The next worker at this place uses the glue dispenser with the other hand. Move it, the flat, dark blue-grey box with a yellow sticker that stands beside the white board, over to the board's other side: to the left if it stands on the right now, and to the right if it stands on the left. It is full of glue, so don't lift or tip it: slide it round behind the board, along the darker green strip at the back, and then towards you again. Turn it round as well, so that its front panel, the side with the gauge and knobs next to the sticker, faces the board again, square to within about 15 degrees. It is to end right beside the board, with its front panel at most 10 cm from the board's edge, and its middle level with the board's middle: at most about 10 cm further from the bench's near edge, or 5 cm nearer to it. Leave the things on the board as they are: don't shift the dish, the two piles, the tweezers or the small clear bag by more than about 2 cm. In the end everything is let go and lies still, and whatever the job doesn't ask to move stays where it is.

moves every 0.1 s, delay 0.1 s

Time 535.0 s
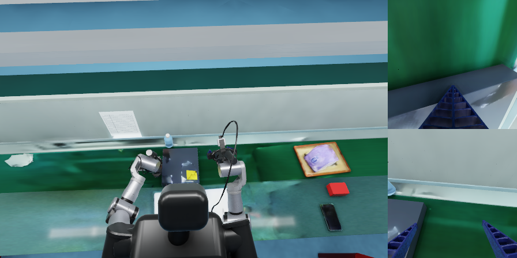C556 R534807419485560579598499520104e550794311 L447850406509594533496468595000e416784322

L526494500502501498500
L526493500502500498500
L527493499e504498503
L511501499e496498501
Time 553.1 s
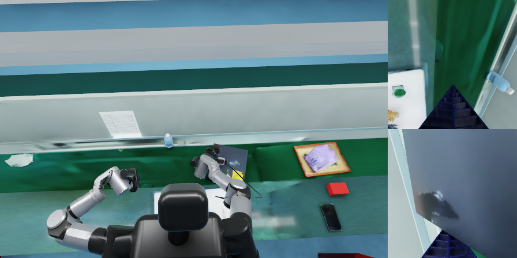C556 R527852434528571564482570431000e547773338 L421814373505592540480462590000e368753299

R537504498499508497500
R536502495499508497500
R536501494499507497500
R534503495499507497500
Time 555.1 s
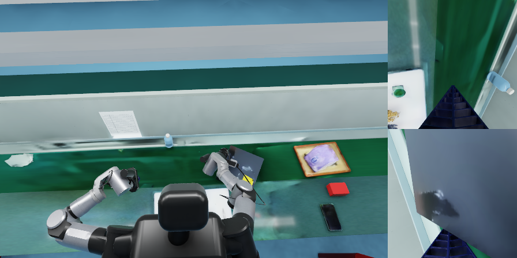C556 R551851432544571555468569436000e552774337 L421814373505592540480462590000e368753299

R498500502
R500501502
R501502503
R501502503
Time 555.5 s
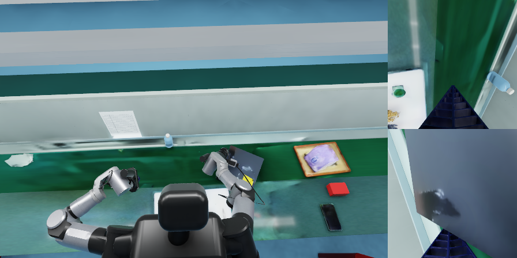C556 R552852433544571555467569436000e551773338 L421814373505592540480462590000e368753299

R500500500
R500500500
hold
R502500500
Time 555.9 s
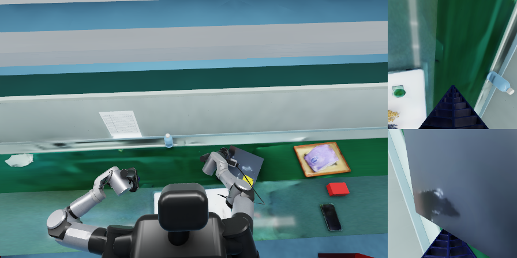C556 R551852433544571555468569436000e551773338 L421814373505592540480462590000e368753299

hold
hold
hold
hold
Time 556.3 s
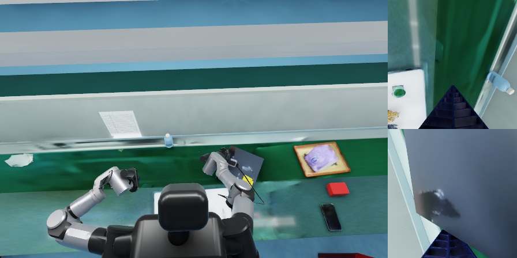C556 R551852433544571555468569436000e551773338 L421814373505592540480462590000e368753299

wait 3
R502498501
R505497502500499500500
R508499501
R510501499
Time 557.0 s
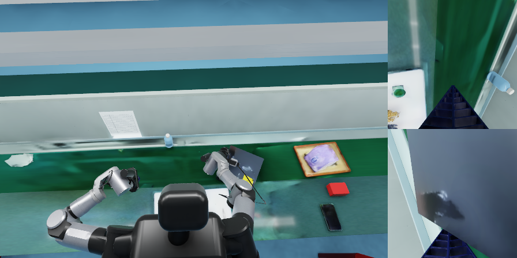C556 R552851434543571556468570436000e552773338 L421814373505592540480462590000e368753299

R517502497499503499500
R522501495499505499500
R527499492499507498500
R530500492499507498500
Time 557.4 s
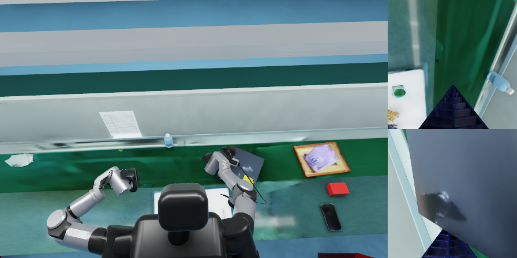C556 R555851434543571555466569436000e553773338 L421814373505592540480462590000e368753299

R528502493499507499500
R528503493499507499500
R531503491499507498500
R532504490498508497500
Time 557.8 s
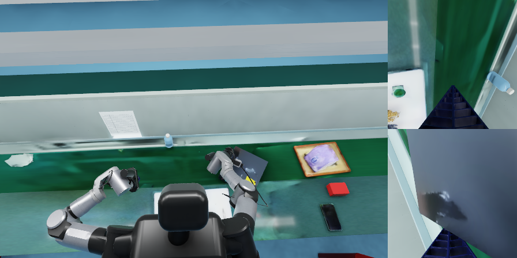C556 R560851433546572553462569439000e555773337 L421814373505592540480462590000e368753299

R535502486498509497500e508502496
R536501484498509498500
R530503487499507498500
R538502483498510499500e513503494
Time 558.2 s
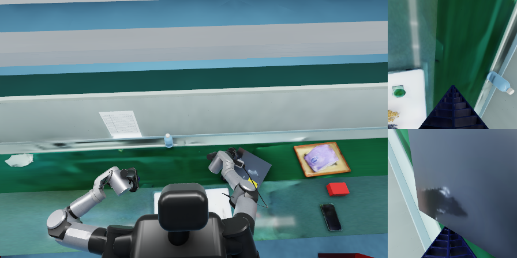C556 R565851432549571550460570441000e555773337 L421814373505592540480462590000e368753299

R535504485498509498500
R527505489499507499500
R526506488498507499500
R529504485498508498500
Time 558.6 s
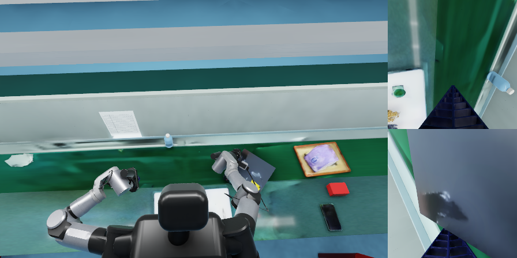C556 R573851430552571547454570445000e558773336 L421814373505592540480462590000e368753299

R532503482498508497500
R528502482498507498500
R523501484498507499500
R523502485498507499500
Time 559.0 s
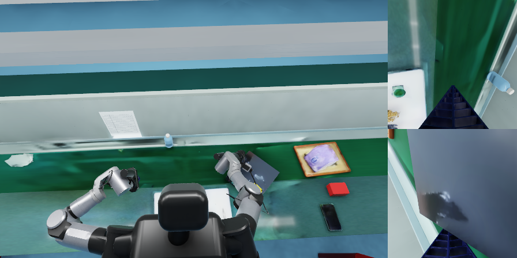C556 R580851426556571542451570448000e561773335 L421814373505592540480462590000e368753299

R525504486498507499500
R526504485498507498500
R527504483498508498500
R533504478498510498500e509502494
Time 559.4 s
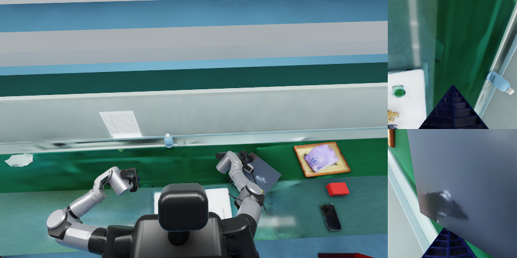C556 R583851425557571540449569450000e562773335 L421814373505592540480462590000e368753299

R535504477497509498500
R541507472497511498500e511503493
R545508470497512498500e511503492
R547506466496513497500e514503491
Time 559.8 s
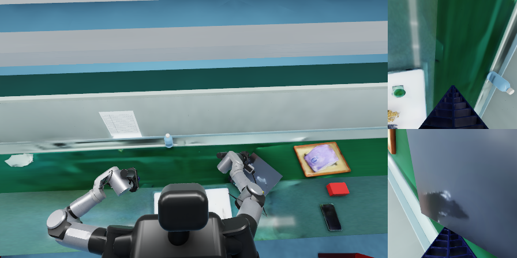C556 R585850424558572538445569453000e563773334 L421814373505592540480462590000e368753299

R545506466496512497500
R522505477497507498500
R515502486499506500500
R520503484498507499500
